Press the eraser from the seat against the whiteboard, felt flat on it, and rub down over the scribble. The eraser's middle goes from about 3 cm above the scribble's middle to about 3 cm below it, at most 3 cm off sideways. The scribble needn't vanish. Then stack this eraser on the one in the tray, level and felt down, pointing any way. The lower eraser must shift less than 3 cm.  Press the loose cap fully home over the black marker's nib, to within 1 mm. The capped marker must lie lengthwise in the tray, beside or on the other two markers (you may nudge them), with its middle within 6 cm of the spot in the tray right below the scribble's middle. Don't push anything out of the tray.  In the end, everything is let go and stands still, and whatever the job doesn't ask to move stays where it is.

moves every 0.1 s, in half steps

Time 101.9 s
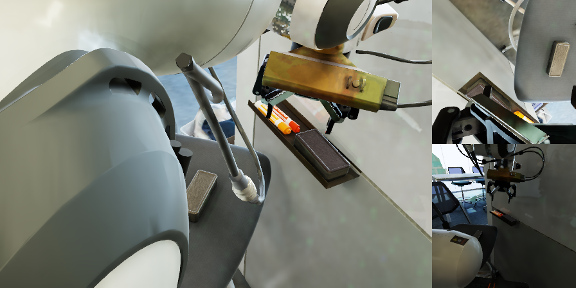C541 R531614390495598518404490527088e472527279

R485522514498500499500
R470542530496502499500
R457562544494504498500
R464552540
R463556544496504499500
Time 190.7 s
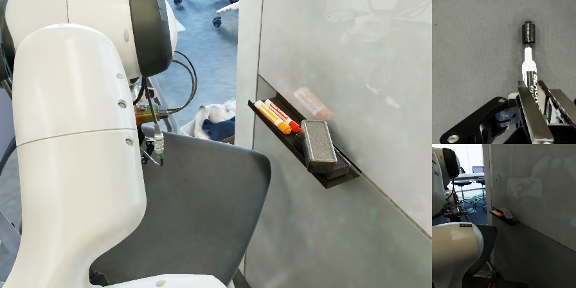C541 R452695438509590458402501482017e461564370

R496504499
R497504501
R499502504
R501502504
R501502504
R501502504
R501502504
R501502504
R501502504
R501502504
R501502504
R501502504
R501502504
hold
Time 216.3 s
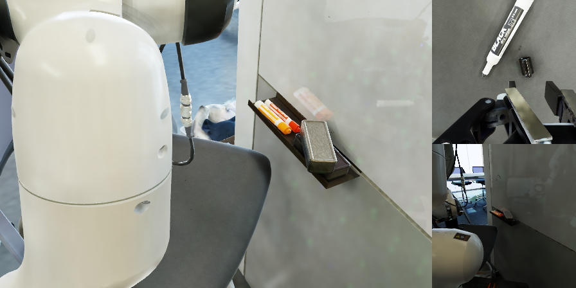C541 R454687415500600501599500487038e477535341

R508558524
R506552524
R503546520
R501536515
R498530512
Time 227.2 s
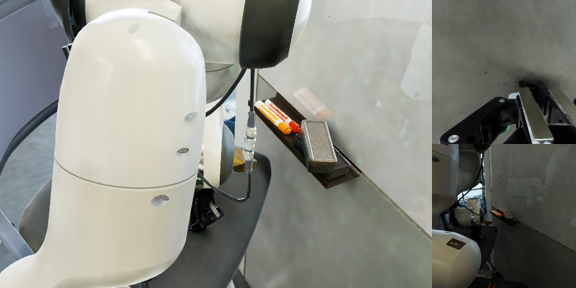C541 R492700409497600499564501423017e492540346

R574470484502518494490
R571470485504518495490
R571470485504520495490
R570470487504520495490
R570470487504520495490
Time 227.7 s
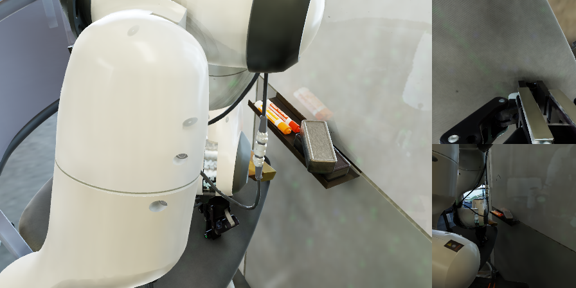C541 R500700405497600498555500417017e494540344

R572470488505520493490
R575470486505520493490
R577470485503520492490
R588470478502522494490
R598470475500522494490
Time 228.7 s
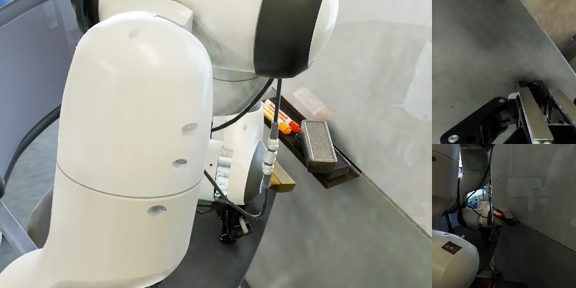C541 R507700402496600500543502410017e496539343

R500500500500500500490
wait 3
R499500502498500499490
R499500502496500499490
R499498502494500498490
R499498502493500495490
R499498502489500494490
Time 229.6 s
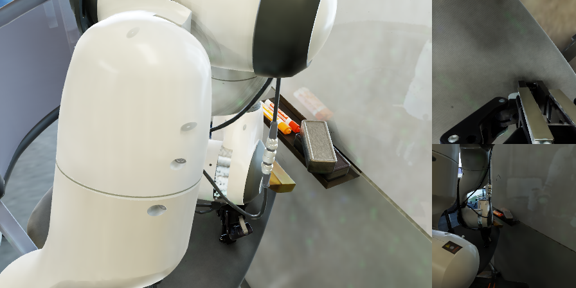C541 R507700402497600500543501410017e496539343

R499498502489500496490
R499498502487500495490
R499496502487500495490
R499496502487500495490
R499496502487500493490
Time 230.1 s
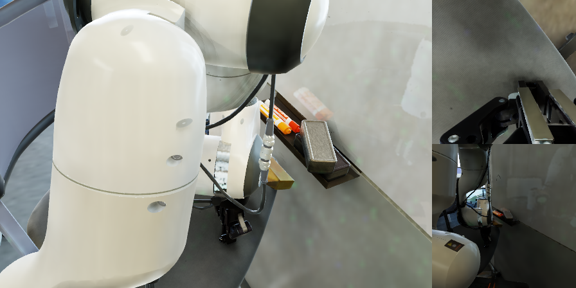C541 R507700402498600496543497410017e495539344

R499496502486500493490
R499496502486500493490
R499496502485500495490
R499496502485500495490
R499494502486500493490
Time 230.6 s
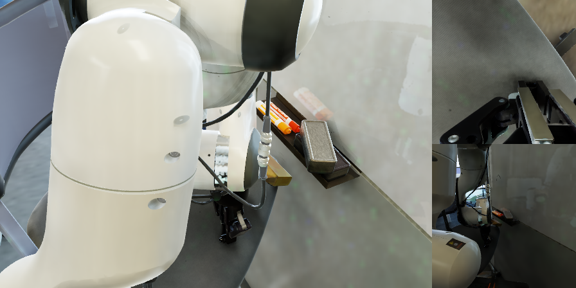C541 R507700402500600492543493410017e494540344

R499494502486500493490
R499494502486500493490
R499494502486500493490
R499494502486500493490
R499494502486500493490
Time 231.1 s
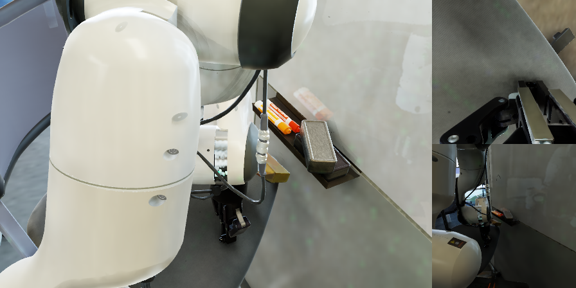C541 R507700402502599488543488410017e493540345

R499494502486500493490
R499494502486500493490
R499494502487500493490
R499494502487500493490
R499494502489498494490
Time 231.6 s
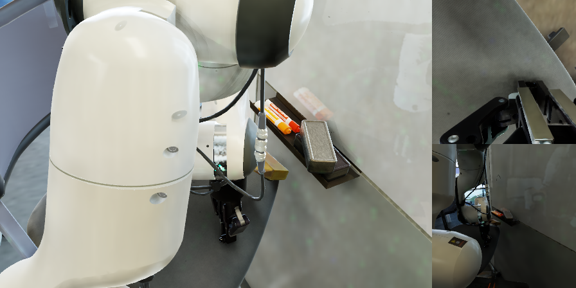C541 R507700402503599485543485411017e492540346

R499494502491498495490
R499494502493500495490
R499494502
R499494502
R499494502
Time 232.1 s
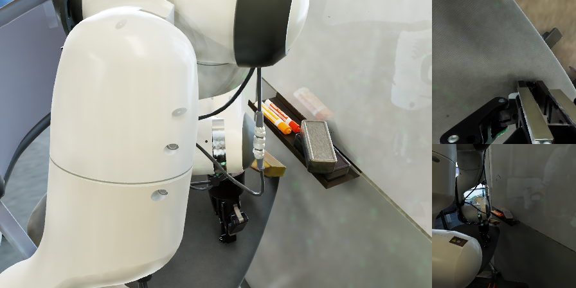C541 R507700402505598481542480412017e492541347

R499494502
R499494502
R499494502
R497496503508500503490
R496498505516500503490
R494500504523500506490
R492502506531500509490
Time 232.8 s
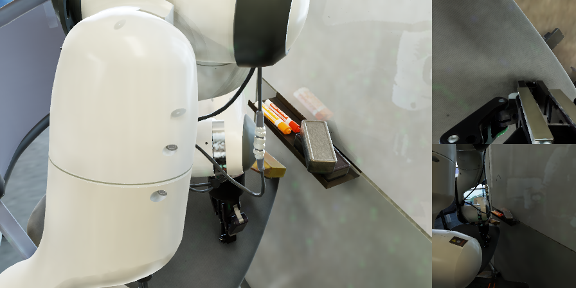C541 R507700402505599484542483411017e492541346

R492504506535500510490
R492506506536500511490
R499508504528502510490
R504508499520502509490
R512508496514504507490
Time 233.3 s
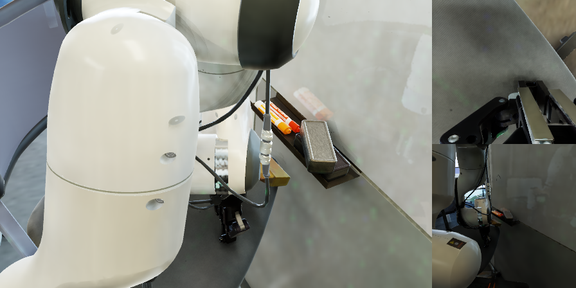C541 R507699402502600495541494409017e493539344

R519508494513504507490
R527508490511506506490
R532508488511506504490
R539508486511506504490
R547508483509508503490
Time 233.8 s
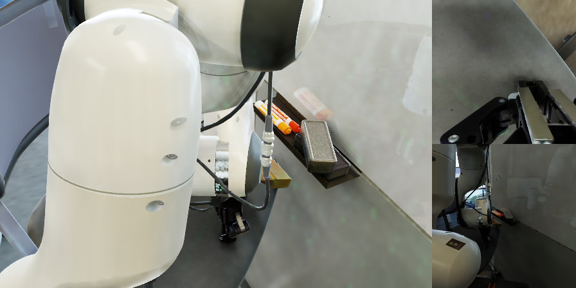C541 R507699402501600496540496409017e494539343

R554508481509508503490
R559508477509510503490
R566508475508510503490
R574508471508510503490
R574508471508510501490
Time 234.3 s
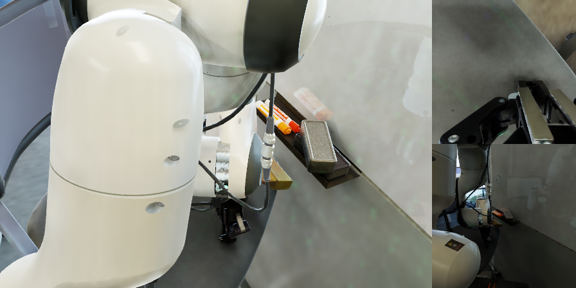C541 R507699402500600497539497408017e494539343

R579508469506510500490
R584508466506512500490
R587508465506512500490
R594508463506512500490
R599508461506512500490
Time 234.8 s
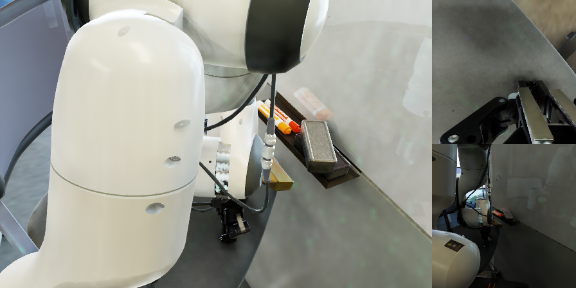C541 R507699402499600498538498407017e495539343

R601508460506512500490
R601508462507512498490
R599508461505510498490
R500500500500500500490
hold
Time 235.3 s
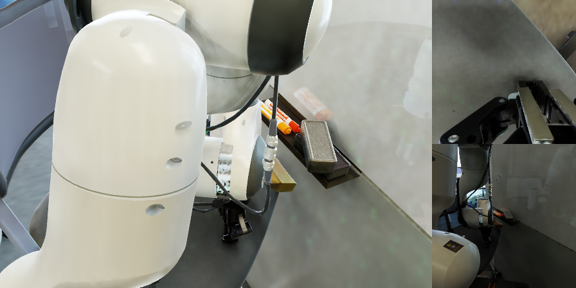C541 R508699402499600498537498407017e495539343

hold
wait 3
R493500502504498501490
R483504505504494501490
R474506508504490501490
R466510511504486499490
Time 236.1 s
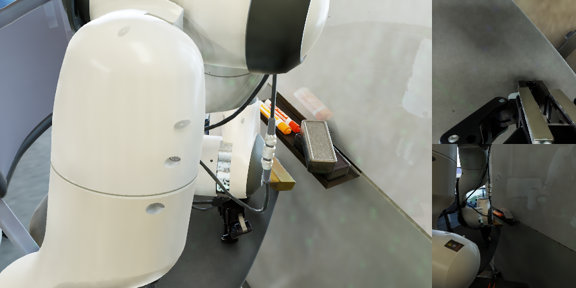C541 R508699402500600497538497407017e495539343

R457512512506484500490
R450516516506480502490
R440520519508480503490
R431522520508478503490
R425526524509476503490
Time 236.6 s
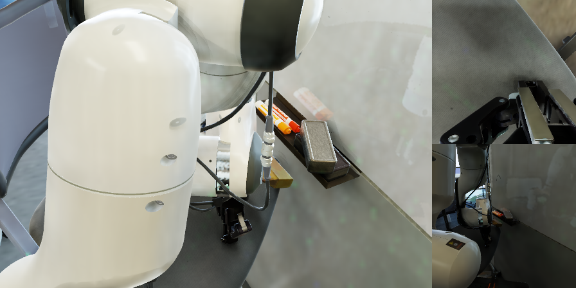C541 R508699402502600496542496409016e494539343

R419528524509478505490
R414532527511478506490
R409534529510478508490
R404538530510476508490
R399542532512476508490
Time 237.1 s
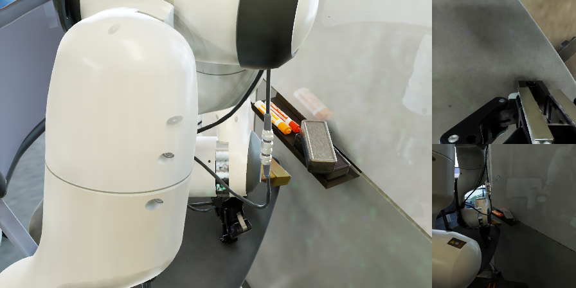C541 R508699402503600496546495411017e493539344

R399542532512478508490
R402542531511480510490
R404540530511482510490
R407536528511484510490
R410534525511484510490
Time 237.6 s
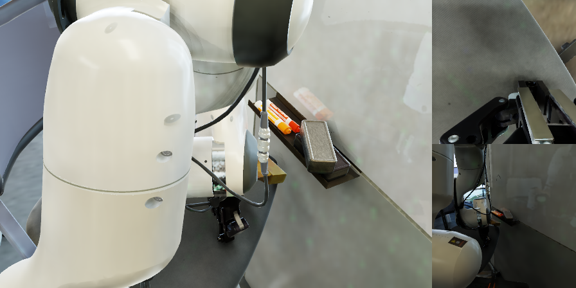C541 R506699403504600497548495412017e492539344

R500500500500500500490
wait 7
R493500502500498500490
R486500504501496503490
R481500506501494503490
R474500508503492503490
R467500509503492503490
R462500512504490506490
R455500514504488506490
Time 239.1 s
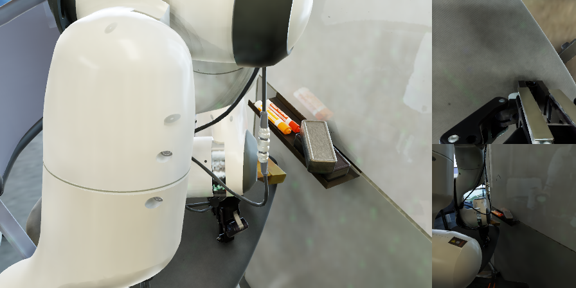C541 R506699403504600497548495412017e492539344

R448500515506486506490
R443500518506486506490
R436500520506486508490
R436500520506486508490
R431500522507486509490
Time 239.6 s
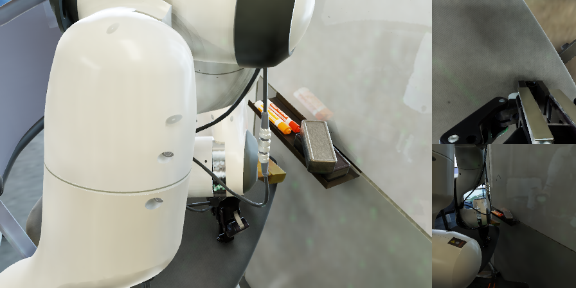C541 R506699403503600497550495413017e492539344

R424500524507486509490
R424500524507488509490
R425500524507488509490
R425500524508490507490
R425500524508490507490
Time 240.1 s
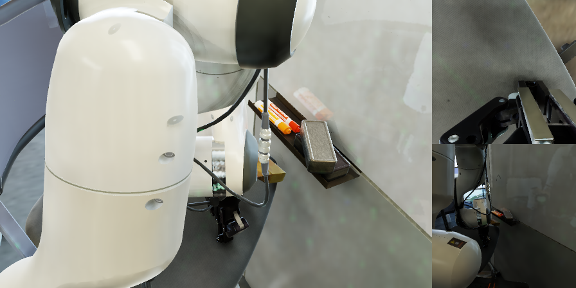C541 R506699403503600496551495414017e492539344

R425500524508490507490
R425500524508490507490
R425500524508490507490
R425500524508490507490
R425500524508490507490
R425500524508490507490
R425500524508490507490
R425500524508490507490
R425500524508490507490
R425506524508490507490
R425512524508490507490
R425518524508490507490
R425524524508490507490
R425524524508490507490
R425524524508490507490
R425524524508490507490
R427524525508492507490
R427524525508492507490
R427524525508492507490
R427524525508492507490
R427524525508492507490
R427524525508492507490
R427524525508492507490
R427524525508492507490
R427524525508492507490
R426524516508492507490
R425524509508494507490
R423524502508494507490
R421524495510494508490
R420524486507496509490
R418524479507496509490
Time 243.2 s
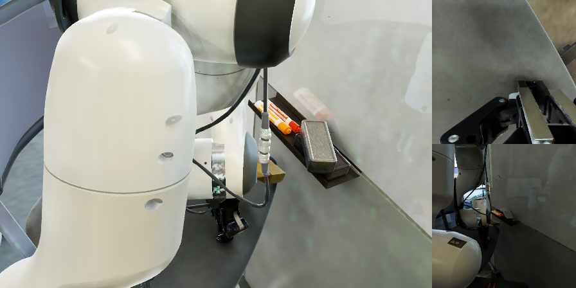C541 R505699403503600498552497414017e492539343

R418524473506498508490
R418524469506498508490
R423524466504498508490
R436524464502500507490
R448526462502502507490
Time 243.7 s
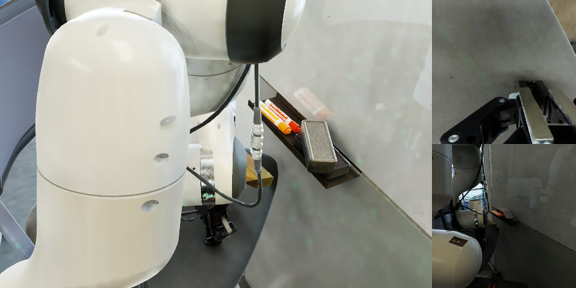C541 R499699400502600499553498415016e490538343

R463526468502502505490
R470526472502502505490
R474526478502502505490
R479526482502502505490
R480526484502502505490
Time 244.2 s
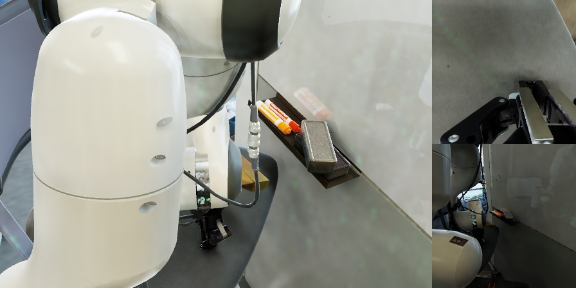C541 R497699398502600499553498415016e489537342

R482526485502502505490
R484526486
R484526486
R484526486
R484526486
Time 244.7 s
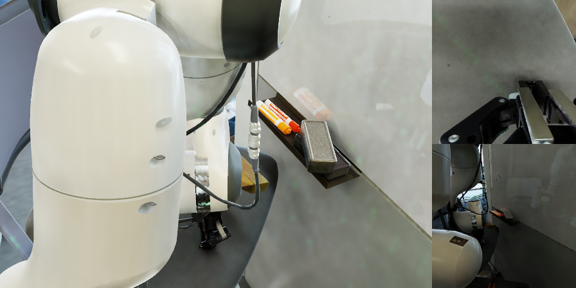C541 R497699398501600501552500415016e489537342

R484526486
R484526486
R484526486
R487520489499500504514
R490516492499500504512
R491510495499500504512
R497502503
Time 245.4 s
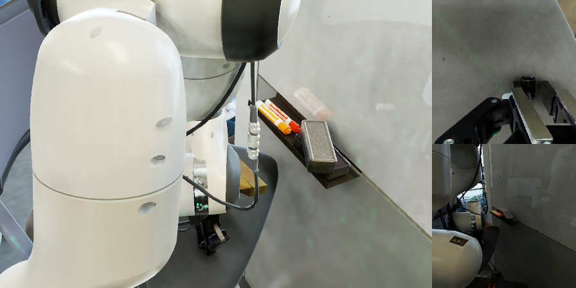C541 R495700397501600500553499415029e489537342

R503500510
R506500508
R508502507
R506504506
R506504506
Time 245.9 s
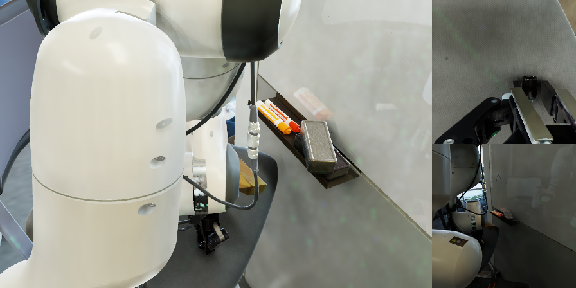C541 R495699397501600500553500415029e489537341

R504504506
R504504506
R504506506
R502506505
R502506505
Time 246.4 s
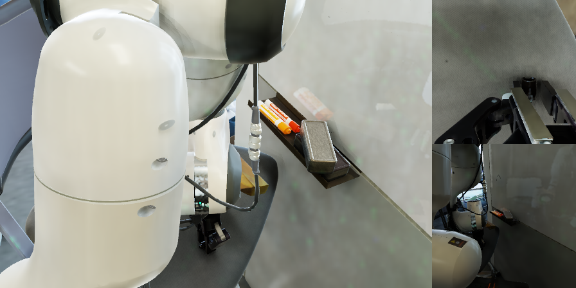C541 R496699397500600501551500414029e490537341

R501506504
R501506504
R499506502
R499506502
hold
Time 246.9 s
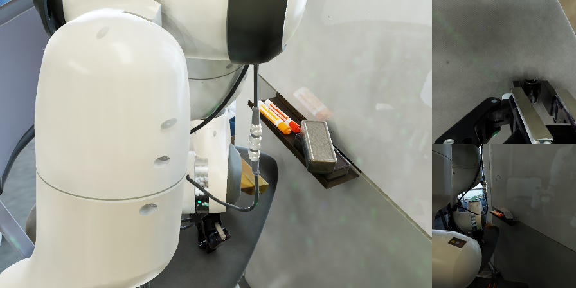C541 R496700398500600500552500415029e490537342

hold
hold
hold
hold
R501498498500500500472
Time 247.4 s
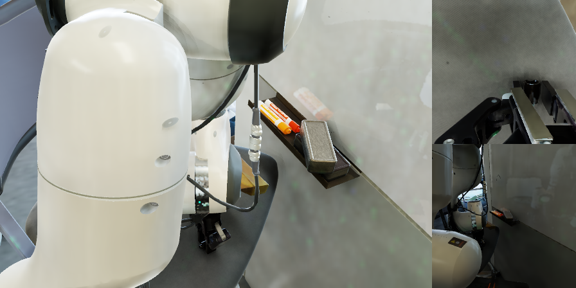C541 R496700398500600500552500415027e490537342

R501498498500500500472
R501498498500500500476
R501498498500500500484
R501498498500500500484
R501498498500502500484
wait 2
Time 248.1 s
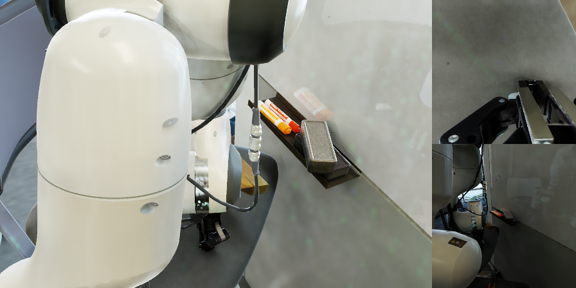C541 R496700398500600500552500415017e490537342

hold
hold
R504498499500514500490
R508500501500528500490
R511500504500540500490
R515500505501548498490
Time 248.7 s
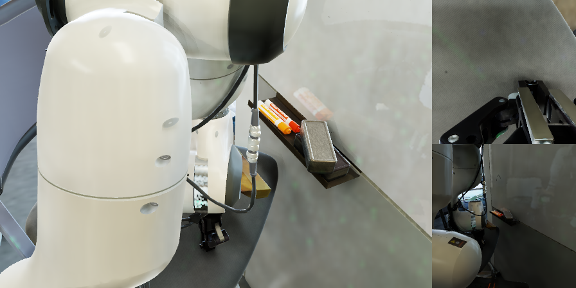C541 R496700398499600500541501409017e490537342

R517500506501550498490
R518498509501552498490
R517498510501552498490
R519498511501552498490
R521498512499552496490
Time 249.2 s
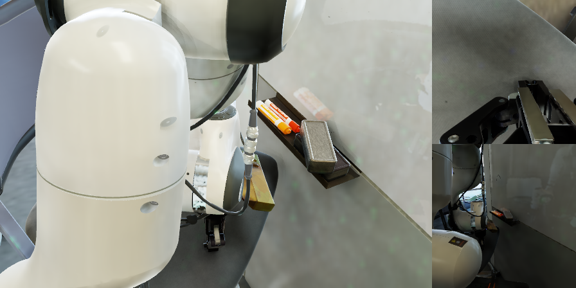C541 R499700397498600500512500401017e490537342

R521498512499552496490
R523498513499554496490
R524498511501554496490
R526498509501554496490
R529498508501554496490
